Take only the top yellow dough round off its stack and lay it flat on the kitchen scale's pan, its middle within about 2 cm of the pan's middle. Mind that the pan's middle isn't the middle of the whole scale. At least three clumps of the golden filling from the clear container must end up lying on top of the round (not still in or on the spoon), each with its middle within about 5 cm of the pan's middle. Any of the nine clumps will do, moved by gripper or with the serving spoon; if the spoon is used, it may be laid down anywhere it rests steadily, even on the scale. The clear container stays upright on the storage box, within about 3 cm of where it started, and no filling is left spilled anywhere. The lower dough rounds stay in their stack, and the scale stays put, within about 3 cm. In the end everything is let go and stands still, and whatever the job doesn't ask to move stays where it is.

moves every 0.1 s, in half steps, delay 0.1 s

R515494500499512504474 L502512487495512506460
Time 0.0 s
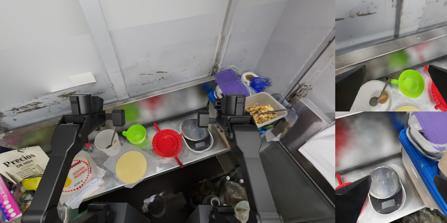C552 R550633350501565576600501498087 L437633353504562578600498496087

R530492497497526511475 L507522475491522511460
R555480496497546520490 L512540455485540521468
R571474494497558524509 L514552442481552527490
R577472494495566526500 L515562431477560530507
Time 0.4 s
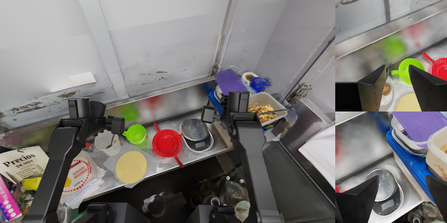C552 R558631350512567574597509476063 L438638346512569572597506477037

R579472493496568528500 L518562428476562530500
R581478493496568528500 L518564426476562532500
R582482495496568528500 L516562427476562532500
R582492497496568528500 L514564427476562532500
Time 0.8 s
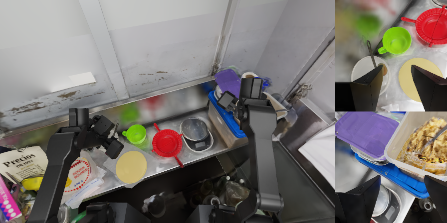C552 R574626348532573561572523434060 L441651331524583551575517436038

R582498497496568528500 L516564427476564532500
R579504500496564528500 L515566431476564532500
R575508499495562526500 L512568434476562532500
R554506501497546520500 L510572443476562532500
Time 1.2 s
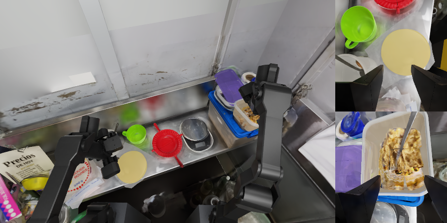C552 R589626348541581543534530411060 L444661318524593528541517410038

R537506499497530511500 L509576447476562532500
R517502501499512504500 L508576458477558530500
R506500500 L506574465479554527500
L502554479485540521500
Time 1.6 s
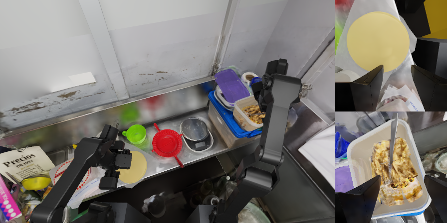C552 R597627347542585531509530405060 L445676306510599505496505400038

L500538487491526513500
L501518496495512506500
L502506499
L500500500
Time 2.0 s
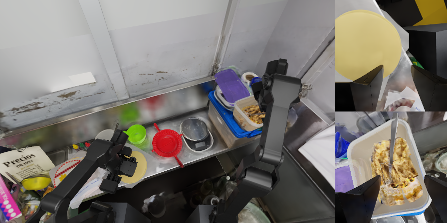C552 R597627347542585531509530405060 L445684303500600496476496403038

hold
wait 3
L502518499
L506536498
L507552496
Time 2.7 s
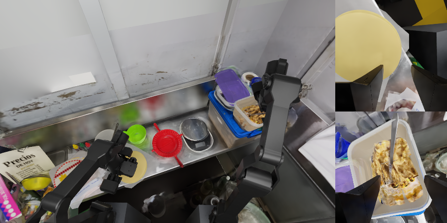C552 R597627347542585531509530405060 L445685303500600495476496403038

L505556496
L503546497
L501534498
L502524499
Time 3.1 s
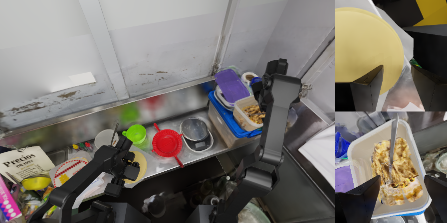C552 R597627347542585531509530405060 L446696302500600495476496403038

L500522500
L500514500
L500506500
hold
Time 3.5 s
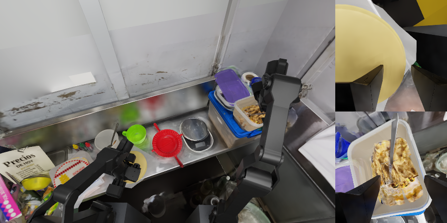C552 R597627347542585531509530405060 L446699302500600496476496403038

hold
L501500502502500499461
L500500500500500500461
L500500500500500500476
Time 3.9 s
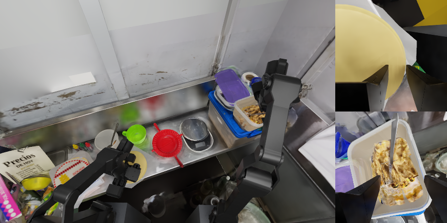C552 R597627347542585531509530405060 L446699302500600496476496403024

L500500500500500500493
L500500500500500500493
L500500500500500500493
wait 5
L502480506504504499493
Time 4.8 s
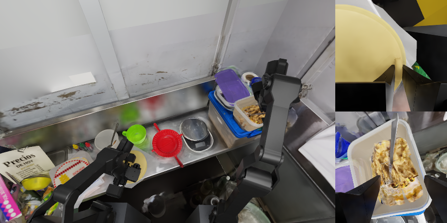C552 R597627347542585531509530405060 L446699302500600496476496403007

L503458510508508498493
L506440519512510497493
L506434519511512495493
L509420524515514494493
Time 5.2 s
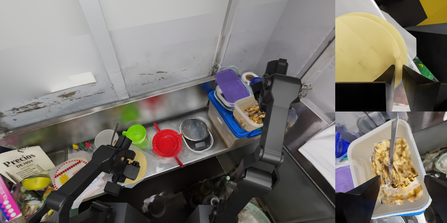C552 R597627347542585531509530405060 L447693304501600499472500404007

L510412528517516493493
L516402533519518492493
L516400533519520492493
L518398534519520492493
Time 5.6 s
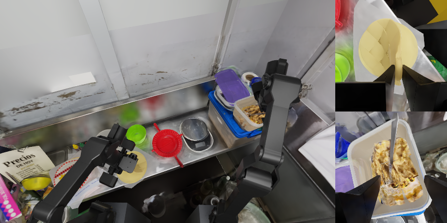C552 R597627347542585531509530405060 L449676310507599510462512408007

L518400532518518491493
L526404538520518490493
L535408542521520492493
L557424552518524491493
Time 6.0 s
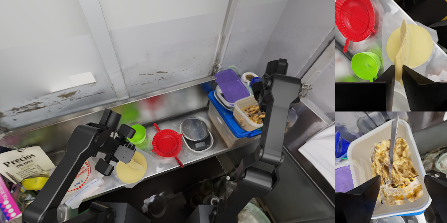C552 R597627347542585531509530405060 L454654319516596523451528418007

L571436558517526487493
L585460561515526487493
L594474564515524487493
L600488562513524488493
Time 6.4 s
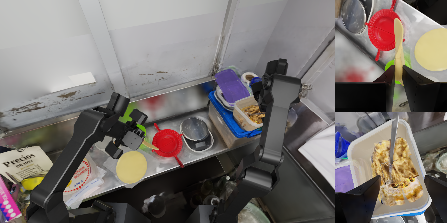C552 R597627347542585531509530405060 L469644331529591530440541431007

L600492562513522488493
L602494562513520488493
L602492562513516488493
L601494560511512488493
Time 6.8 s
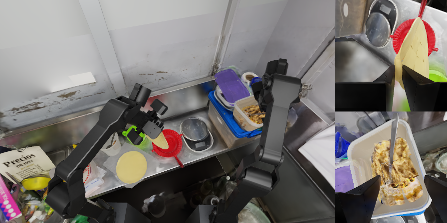C552 R597627347542585531509530405060 L489643343540586532435552444007

L601496560511508488493
L601498560511506486493
L601498560511504486493
L596496557509504487493
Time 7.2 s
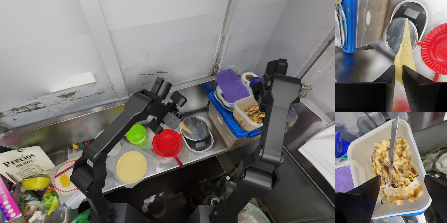C552 R597627347542585531509530405060 L507643354548580535436560451007

L591498555509504489493
L568498540508504491493
L548498528505502494493
L520498513
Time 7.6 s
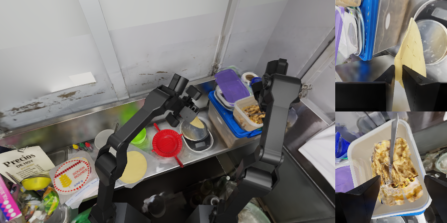C552 R597627347542585531509530405060 L525644364555574538440567457007

L506498505
hold
hold
hold
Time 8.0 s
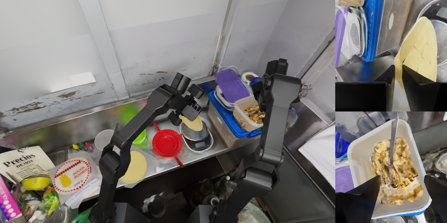C552 R597627347542585531509530405060 L528644366556574538440568457007

hold
hold
hold
hold
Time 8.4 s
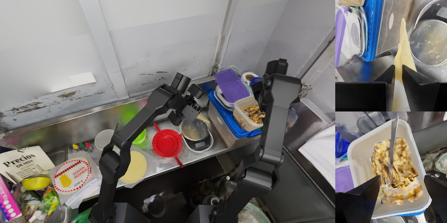C552 R597627347542585531509530405060 L528644366556574539440568457007

hold
hold
L518506511505500494493
L534512523507500490493
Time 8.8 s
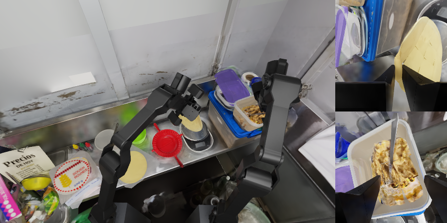C552 R597627347542585531509530405060 L528644366556574539440568457007

L552518537512500484493
L563522544513500481493
L568522547515502479493
L570522546515502479493
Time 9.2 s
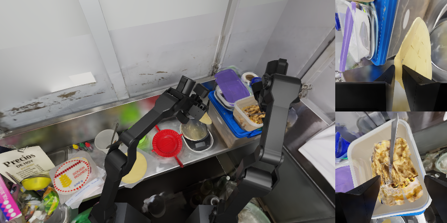C552 R597627347542585531509530405060 L539648374563563545448577463007

L539538528504500493493
L510554507495500506493
L473546481485500521493
L451534462479500529493
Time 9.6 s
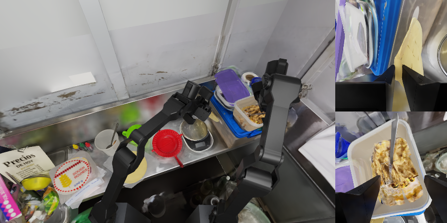C552 R597627347542585531509530405060 L545657378565561545451579464007

L438526453478500531493
L438524453477500530493
L439538455477500530493
L439552455477500530493
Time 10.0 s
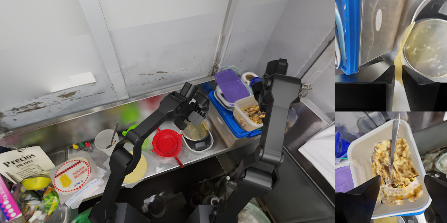C552 R597627347542585531509530405060 L534661370552578535437563455007

L449566461481500528493
L457572469483500526493
L472572481490500515493
L483570486495500506493
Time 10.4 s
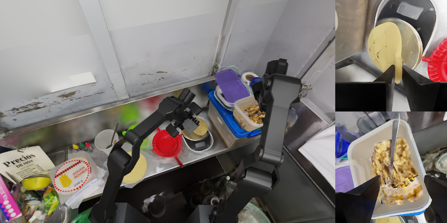C552 R597627347542585531509530405060 L522674361535591523426542447007

L491572492
L494570495
L497558497
L498546499
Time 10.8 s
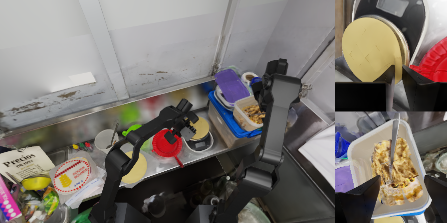C552 R597627347542585531509530405060 L520688359533592522426540446007

L499524498
L499510498
hold
hold
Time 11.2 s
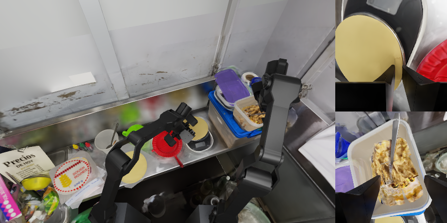C552 R597627347542585531509530405060 L520692359533592522426540446007

hold
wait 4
R500500500500500500470 L502500499500500500514
R500502500500500500470 L501498502500500500510
R501500502500500500484 L500498500500500500509
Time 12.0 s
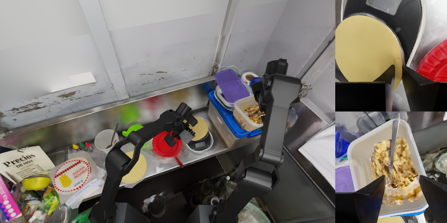C552 R597627347542585531509530405036 L520692359533592522426540446015

R500500500500500500506 L498500501500500500495
hold
hold
hold
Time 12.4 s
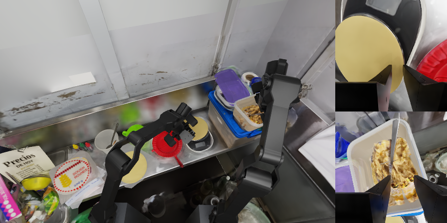C552 R597627347542585531509530405031 L520692359533592522426540446015

hold
R492510509496490501500
R485518519493480504500
R474536531485464506500 L492480494
R466544539483454507500 L484458488
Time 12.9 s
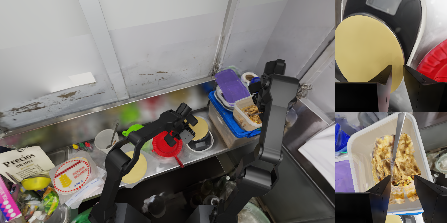C552 R596629349540586532514528405031 L520692359533592522426540446015

R470550534481458508500 L467438479
R479548527482470509500 L452430472
R492548517482486509500 L424434462503494497500
R500548508481496508500 L402442452505490494500
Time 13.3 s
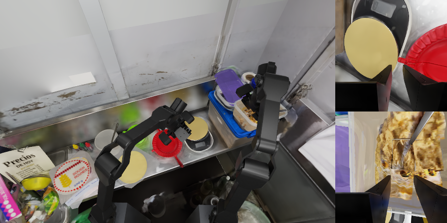C552 R590639356524593528539518410031 L512679355534591523426541446015

R501540504487500506500 L384452446505488494500
R501528504491500505500 L378452446505488494500
R501522504492500502500 L375454445507488494500
R503522503492500502500 L375454443506488492500
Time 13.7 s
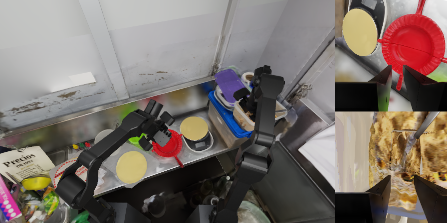C552 R591647357520596520539511409031 L489668345536589529433546442015

R502514501 L387460448505490494500
R500504500 L399464455505490494500
L432474468503494497500
L454482478
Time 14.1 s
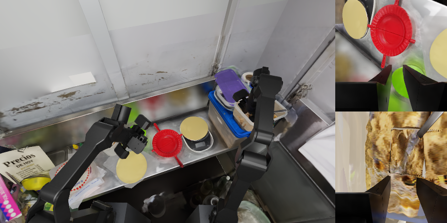C552 R591649357519597518539509408031 L468659336538586536440552439015

L480492489
L493498496
hold
hold
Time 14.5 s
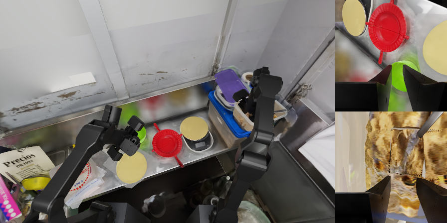C552 R591649357519597518539509408031 L464657333538585536440552439015

hold
R502502499500500500483
R502500499500500500483
R500502500500500500491
R498500501500500500494
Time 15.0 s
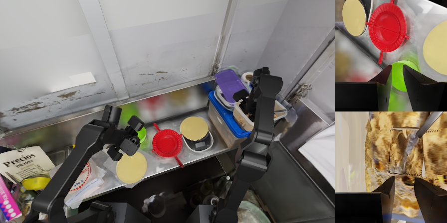C552 R591649357519597518539509408020 L464657333538585536440552439015

R500500500500500500495
R502500501500500500495
R502482501508500498505
R503462503515500494500
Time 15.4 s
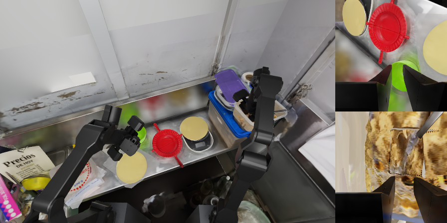C552 R591649357519597518539509408020 L464657334538585536440552439015

R507440502524500489500
R509426504531500487500
R498410501537496483500
R482398497538494480500
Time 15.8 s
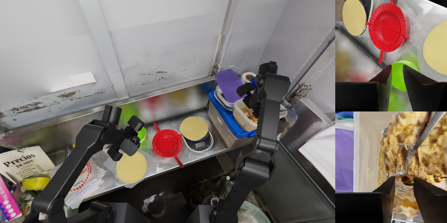C552 R592636358526590535540523411020 L464657334538585536440552439015

R425436485517484489500
R379478473496476495500
R359518475487470498500
R362534478486470496500
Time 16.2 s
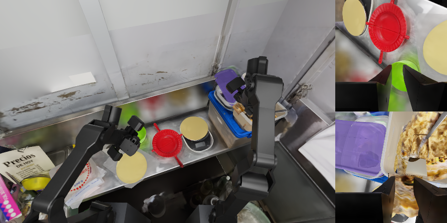C552 R575626355527584546554527420020 L464657334538585536440552439015

R374560489486472496500
R385580498486472496500
R393596504487474498500
R393600506489472497500
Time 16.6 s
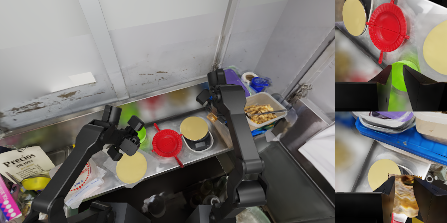C552 R550638353520588543570518431020 L464657334538585536440552439015

R408600527489474497500
R419598549487472498500
R447594568489476497500
R468588576489478497500
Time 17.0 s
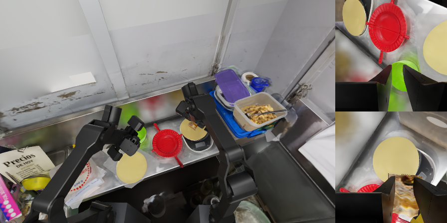C552 R532658360514591539582512443020 L464657334538585536440552439015

R495582562495488497500
R512580540
R512574519
R507564508
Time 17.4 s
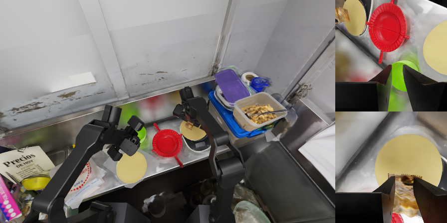C552 R531675370512592537586509449020 L464657334538585536440552439015

R502552501
R500544500
R500524500
R500508500
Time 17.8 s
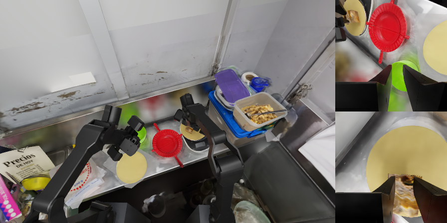C552 R532684370512592537586509449020 L464657334538585536440552439015

hold
hold
R500500500500500500522
R500498500500500500522
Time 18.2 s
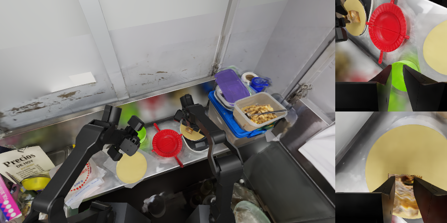C552 R532685371512592537586509449024 L464657334538585536440552439015

R499480496500500500513
R500460492
R500432479500504500500
R500418471500506500500
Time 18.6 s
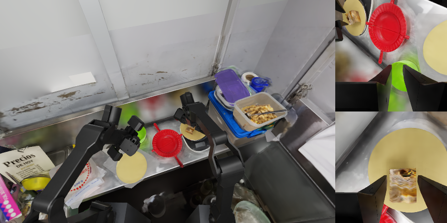C552 R532682370512592537586509449042 L464657334538585536440552439015

R508404450504516499500
R514398433506524498500
R537392433508530498500
R552388443508530498500
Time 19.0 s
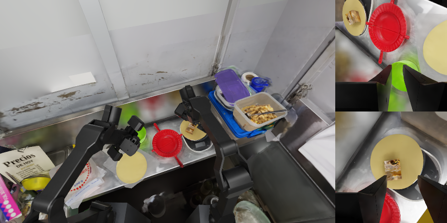C552 R533660360518591537579509439042 L464657334538585536440552439015

R577394463507530496500
R590398480507530496500
R605410488508530498500
R609416489510530497500
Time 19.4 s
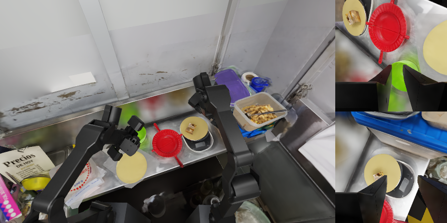C552 R546641354527589538567511427042 L464657334538585536440552439015

R617438488509530495500
R626452488511530495500
R616478489506526498500
R600492487500522500500
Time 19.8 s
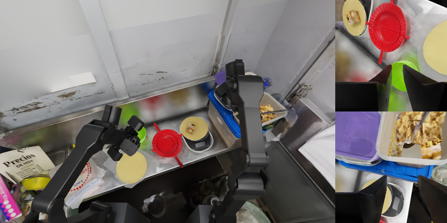C552 R570627351537585537551515415042 L464657334538585536440552439015

R568502490500514500500
R546504495502510499500
R520504498
R506500500
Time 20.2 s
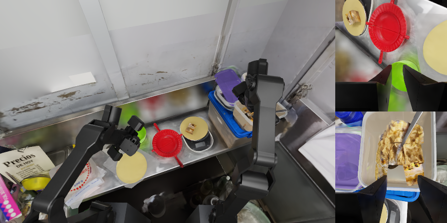C552 R586627349541585533540516410042 L464657334538585536440552439015

hold
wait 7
R517510509496500499500
R537520518493500498500
R558532529492500494500
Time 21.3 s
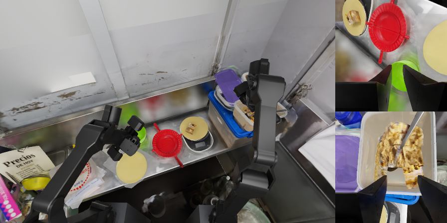C552 R589628350542585532540514409042 L464657334538585536440552439015

R569540536490500495500
R555546530489500497500
R537550518485500500500
R515546508488500501500
